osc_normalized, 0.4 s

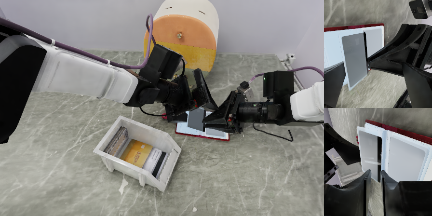R 354 -165 32, 42 76 -50, -7 -52 -85, 19. L 365 -138 61, 36 -74 -57, -15 -65 75, 91. Camera -14 -20 501, 66 -1 -75, 1 -100 3

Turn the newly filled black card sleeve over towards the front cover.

[-0.036, -0.177, 0.073, -0.097, 0.027, -0.074, 0.57, 0.000, 0.000, 0.000, 0.000, 0.000, 0.000, -0.99]
